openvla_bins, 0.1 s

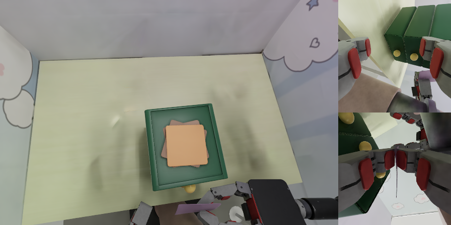R 76 256 424, -100 -2 -6, 3 73 -68, 9. L -80 290 471, 36 -64 68, 30 -61 -73, 106. Camera 629, 12 -27 -95

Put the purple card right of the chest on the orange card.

126 126 121 112 124 121 21 128 128 128 128 128 128 254
